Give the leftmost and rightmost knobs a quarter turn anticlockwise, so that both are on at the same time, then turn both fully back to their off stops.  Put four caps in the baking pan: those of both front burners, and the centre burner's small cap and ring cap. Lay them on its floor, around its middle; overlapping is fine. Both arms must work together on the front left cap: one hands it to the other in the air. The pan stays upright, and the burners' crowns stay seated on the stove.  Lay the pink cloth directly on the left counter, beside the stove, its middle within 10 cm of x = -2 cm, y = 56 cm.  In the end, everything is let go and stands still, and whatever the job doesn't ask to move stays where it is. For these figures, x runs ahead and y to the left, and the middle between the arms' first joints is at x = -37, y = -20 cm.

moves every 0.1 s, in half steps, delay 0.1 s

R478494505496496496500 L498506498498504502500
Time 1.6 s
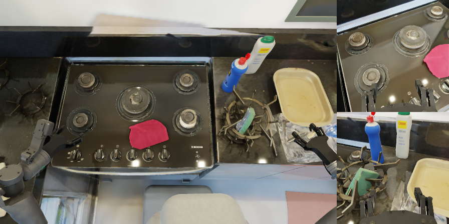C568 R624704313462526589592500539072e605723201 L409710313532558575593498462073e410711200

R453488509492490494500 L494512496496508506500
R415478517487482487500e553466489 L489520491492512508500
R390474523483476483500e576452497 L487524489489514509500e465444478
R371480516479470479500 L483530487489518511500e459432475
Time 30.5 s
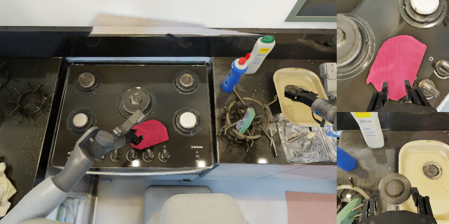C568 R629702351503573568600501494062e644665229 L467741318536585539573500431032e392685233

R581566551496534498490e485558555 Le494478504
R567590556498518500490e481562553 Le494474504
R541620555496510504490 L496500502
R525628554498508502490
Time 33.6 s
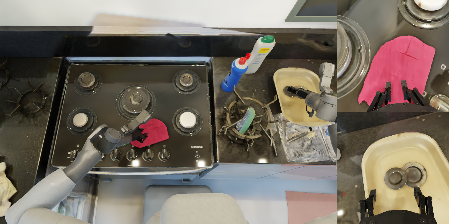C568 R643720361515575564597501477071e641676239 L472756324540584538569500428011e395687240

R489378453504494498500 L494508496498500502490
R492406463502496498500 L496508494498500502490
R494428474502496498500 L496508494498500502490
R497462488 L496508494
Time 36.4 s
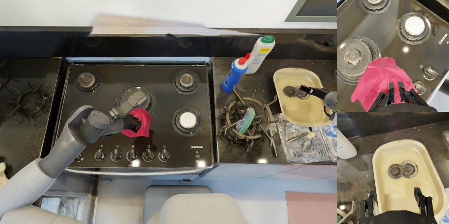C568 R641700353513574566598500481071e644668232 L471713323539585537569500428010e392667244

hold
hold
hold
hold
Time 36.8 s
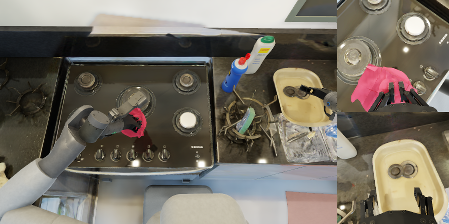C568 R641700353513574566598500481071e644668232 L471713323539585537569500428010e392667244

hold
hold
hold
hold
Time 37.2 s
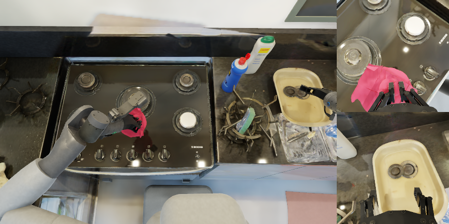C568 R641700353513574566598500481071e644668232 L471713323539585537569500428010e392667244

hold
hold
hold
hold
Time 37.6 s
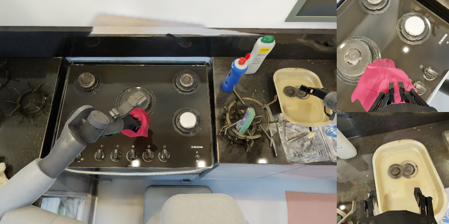C568 R641700353513574566598500481071e644668232 L471713323539585537569500428010e392667244

hold
hold
hold
hold
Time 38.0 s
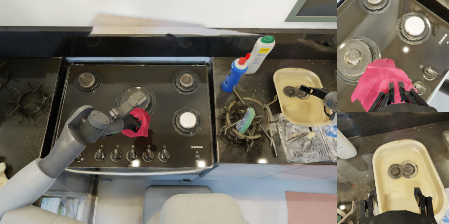C568 R641700353513574566598500481071e644668232 L471713323539585537569500428010e392667244

hold
hold
hold
hold
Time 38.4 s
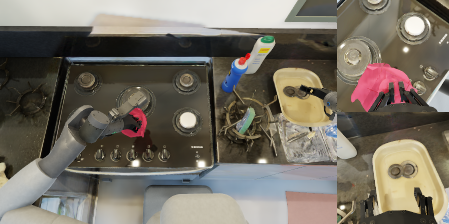C568 R641700353513574566598500481071e644668232 L471713323539585537569500428010e392667244

hold
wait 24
R474500498502496500468 L468500502500488500491
R450500497502490500468 L436498502502476500491
R418504493504482500478 L397498506504460500491
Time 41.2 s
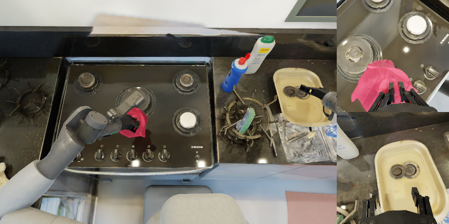C568 R636699353511573567599500484045e644667231 L465713323536584540575500433010e390666239

R398506490506478500495 L377498505504452500491
R385508487504476500500 L363496506504450502491
R382508489504476500500 L366496504502450500491
R378506491506476502500 L364496504502448500491
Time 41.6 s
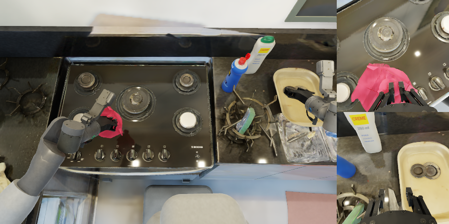C568 R615699351500570571600501499041e644668231 L440712324520583552593501462010e388663224

R378508491506474502500 L359496505504448502491
R378506491504474500500 L362496504504448500491
R376506488504474502500 L362498504504448500491
R374502490506474502500 L360498503502448500491
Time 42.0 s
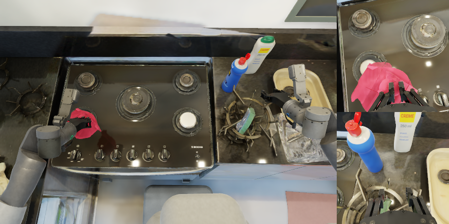C568 R591700349487568572599502517041e642672236 L412711325499582558600502498010e388661214

R376502490508476502500 L362498502502448500491
R374502490508474502500 L362496504504448502491e502480494
R376500488506474502500 L364498502504450500491e500482502
R376504488506474502500 L360500499502448500491
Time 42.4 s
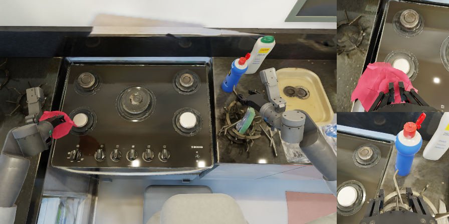C568 R567700347474564572594501533041e638679244 L385710326479580556594502534010e388659213

R376506490506474502500 L360498499502448500491
R376514490506474502500 L366498504502450500491
R376516492506474502500 L366500504502452500491
R376526492504474502500 L372516504504454500491
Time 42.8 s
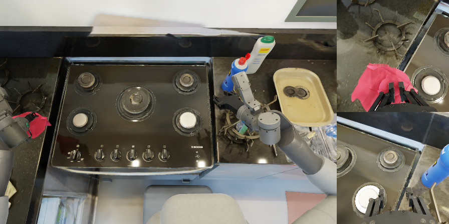C568 R543702346461560570587500549041e631686255 L357709327460579546576501564010e388661218

R378530497504476502500 L376530502504454500491
R382538497502478502500 L394564502498474498491
R384542499502480502500 L412590503496492496491
R388550501502482502500 L451586475494496496491
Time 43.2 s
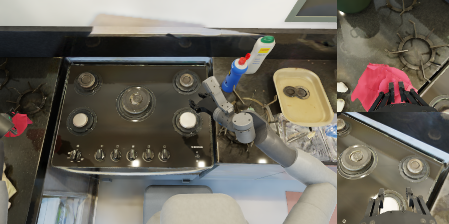C568 R521708346450557565579498562041e620693264 L336719329453579540563499577010e388664224

R388554501502482502500 L487568451494496498491
R392560501502482500500 L512548437
R394560502502482500500 L524540431496500498491
R396562504502482500500 L526532429
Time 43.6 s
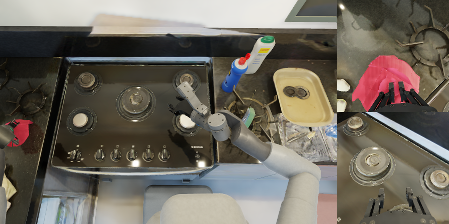C568 R499719347442555560571497571041e608697272 L337729318454581537562499579010e388660219

R396562504502482500500 L526526433496502500491e509448452
R396564504502482500500 L519530449494502498491e508460472
R396564504502482500500e419520521 L512534465
R401560506502484498500e417520517 L498538500
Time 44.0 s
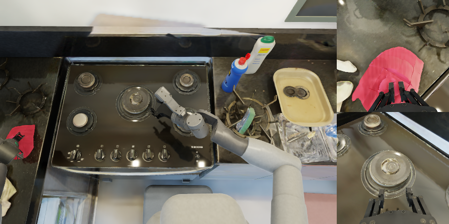C568 R479731349435553554561495579041e594699277 L341735309455582536562499578010e389655213

R402562502502484500500 L489540523
R422550501502488500500 L484538533498498498491
R442538500500490498500 L484534531
R468518502 L489518517
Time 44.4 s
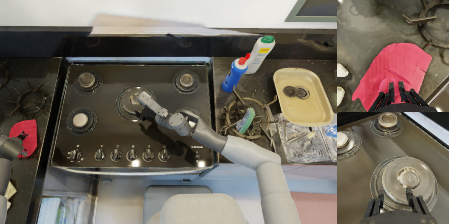C568 R463740350430553548554494584041e582701280 L338742314456583535562500578010e388659218

R488506499 L496508506
hold
hold
hold
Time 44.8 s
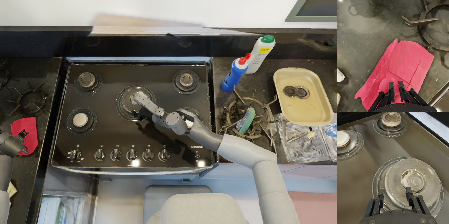C568 R462741350430553548553494584041e579701280 L338742315456583535562499579010e388661220

hold
R481508509 L500500498500504500540
R465514520 L500496498500506502540
R452522527 L500484496502518504540
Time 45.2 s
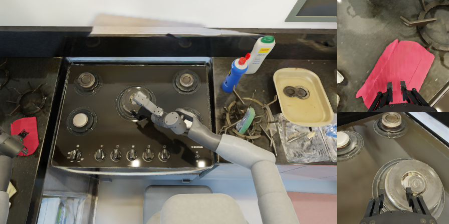C568 R458743352430553548553494585041e575700281 L337742315456582536563500577036e388659218

R450526531 L508476498506530504524
R469530520 L511442489508536504511
R487532509 L519414485508542506500
R500530502 L517408489509544509500
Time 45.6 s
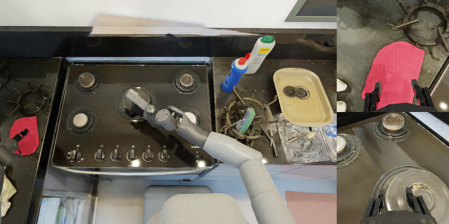C568 R452747356430553548553493585041e566699281 L340731314465579551581499558060e390653211

R498526496 L518418493510546507500
R500516498 L515442491506536504500
R500508498 L506454492506524504500
R498504498500500500460 L504478496504512502500
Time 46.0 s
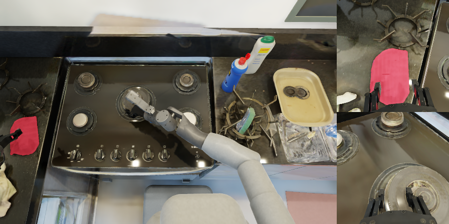C568 R452750356430553548553493585041e565700281 L343718313477574563594500535060e392646204

R498504496500500500460 L500492498
R498504496500500500468
R500504496500500500468
R500504498498500500468
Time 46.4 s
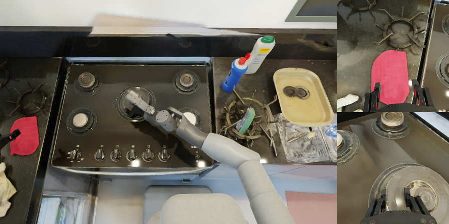C568 R452750356430553548553493585033e565700281 L343717313477574563594500534060e393645203

R502492498
R502480500
R502454502
R502430508
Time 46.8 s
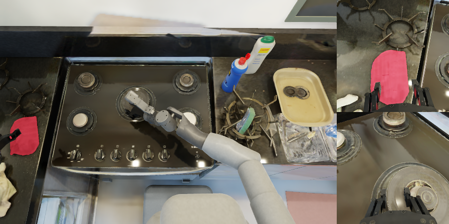C568 R452748355431555547553495585033e566699281 L343717313477574564594500534060e393645203

R500428508
R500440508
R500464506
R500478508 Le498510498
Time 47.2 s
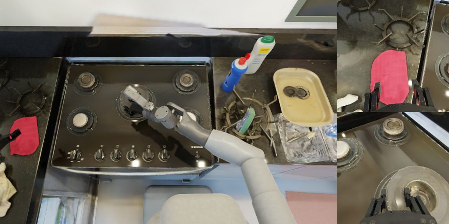C568 R452738355430554547553494585033e567697283 L343717313477574564594500534060e393645202

R502490506 Le498510498
R502490506
R502490506
R502490506
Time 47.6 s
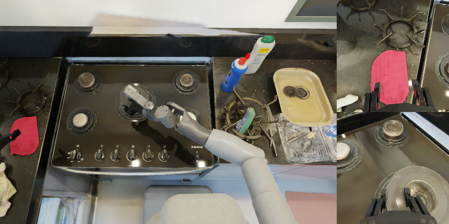C568 R452738355430554547553494585033e568697283 L343717313477574564594500533060e393646202

R500492504
R500496502
hold
hold
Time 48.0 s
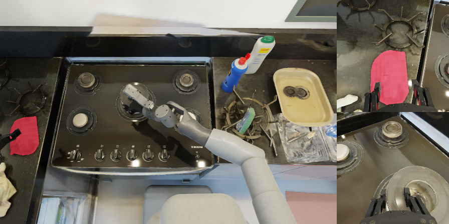C568 R452737356430554547553494585033e569697283 L343717313477574564594500534060e393646202

hold
R526486494500504500490
R551472487498508500490
R585458479496514500490
R602446470496516500490
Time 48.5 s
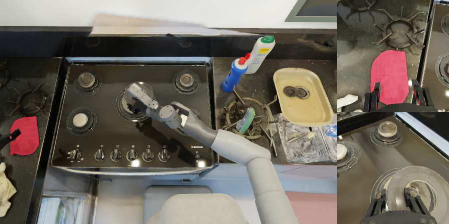C568 R462732354434554551558494581033e577698282 L343717313477574564594500534060e393646202

R614438467496516502490
R614438465496516502490
R616438467496516500490e573528456
R614438467496516500490e565524456
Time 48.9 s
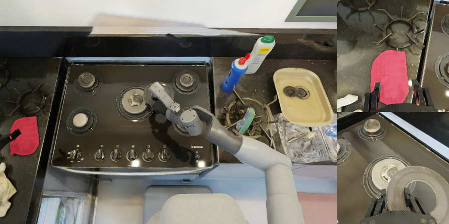C568 R485719348441556557567496574033e594702276 L343717313477574564594500533060e393646202

R616440469494516502490
R620442471496518500490
R624446477496518500490
R625452480496518500490e582472463
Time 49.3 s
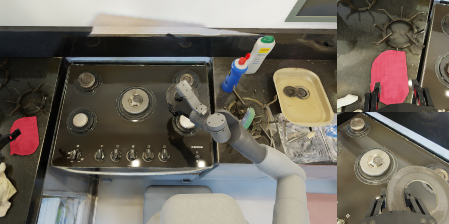C568 R509707342448559562576499565033e608703267 L343717313477574564594500533060e393646202

R633460490496522498490e594452462
R638462498498524496490
R638470502496526498490
R640482504494528498490
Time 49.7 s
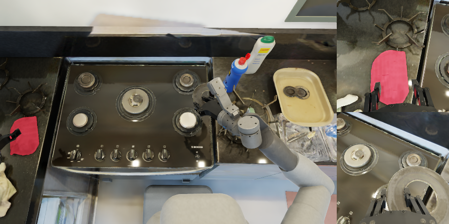C568 R536699340458561567585501552033e624695258 L343717313477574564594500533060e393646202

R642492511494528498490e578432435
R641498515494530498490e572426430
R645502519494530496490
R641504519492528496490
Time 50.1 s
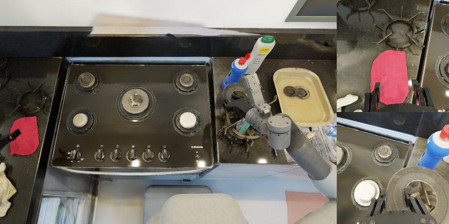C568 R563698343473564572594502534033e636683245 L343717313477574564594500533060e393646202

R641508519492528498490
R641508519492528498490
R643508517492530498490
R643508517492528500490
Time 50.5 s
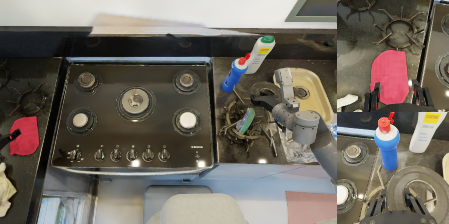C568 R591698346488568572599502515033e642675235 L343717313477574564594500533060e393646202

R643508517492528500490
R645508517492528498490
R639516518492528498490
R639524520492528498490
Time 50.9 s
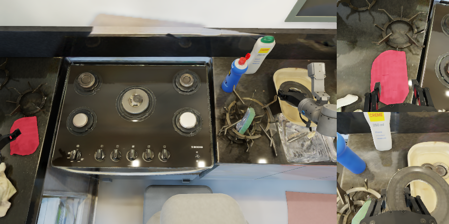C568 R619699350502571570600501496033e644671231 L343717313477574564594500533060e393646202

R625550526492528500490
R608572531494528502490
R566606532496520502490
R536630532496514502490
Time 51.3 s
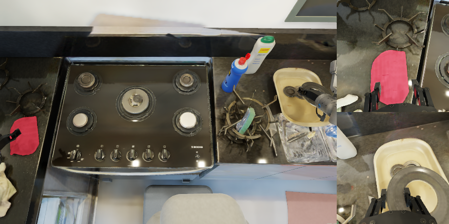C568 R642711357516573567597499477033e642675234 L343717313477574564594500534060e393646202

R511630523494508502490
R507612516496506502490
R503576510
R500556502
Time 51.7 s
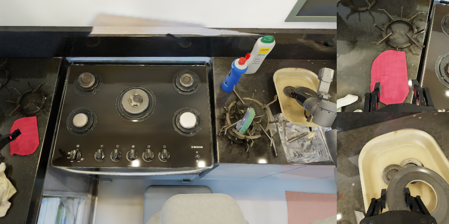C568 R644731361518574565596500473033e640682238 L343717313477574564594500534060e393646202

R500538500
R498538496
R498526496
R498516496
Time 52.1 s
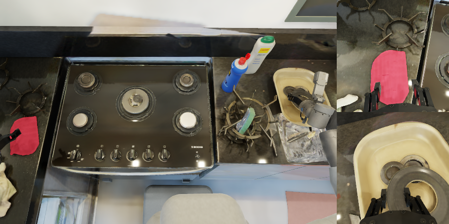C568 R644736361518574565596500473033e639684238 L343717313477574564594500534060e393646202

R498508498
R498508498
R498508498
R500506498
hold
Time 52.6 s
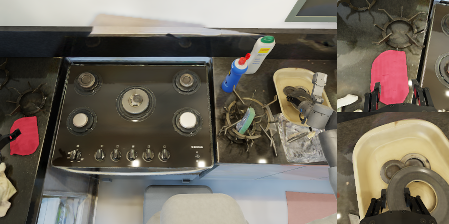C568 R644737361518574565596500473033e639684238 L343717313477574564594500534060e393646202

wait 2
R500502500500500500514
R500502500500500500513
R498500500500500500511
hold
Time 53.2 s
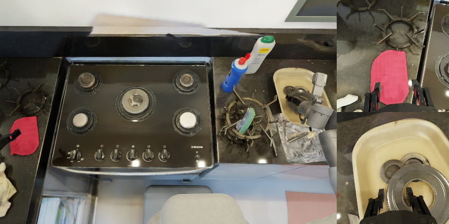C568 R644737361518574565596500473044e639685238 L343717313477574564594500534060e393646202

hold
hold
hold
R500480498
R500458498500498500500
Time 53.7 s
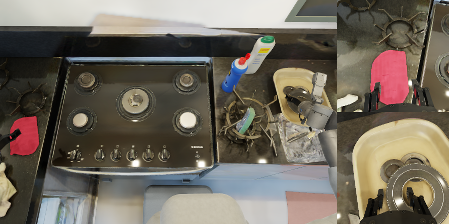C568 R643737361518575564596500473044e639683238 L343717313477574564594500534060e393646202

R500416492502496500500
R497390484502494500500
R487370475502492498500
R478364471502490498500
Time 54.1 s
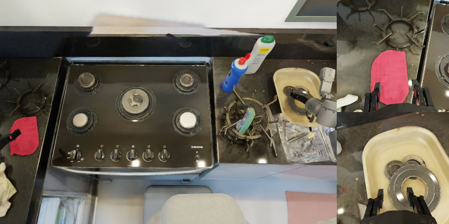C568 R641719357514576564597501477044e641678235 L343717313477574564594500534060e393646202

R440382472508482498506
R405406476512474499506
R377448479508470498500
R369474482508472498500
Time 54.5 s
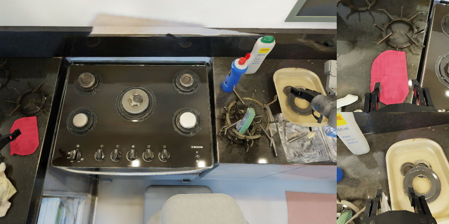C568 R624701352504572569600501493049e643672232 L343717313477574564594500534060e393646202

R363488486508472500500
R359498487508472502500
R356500489508470502500
R356498489508470500500
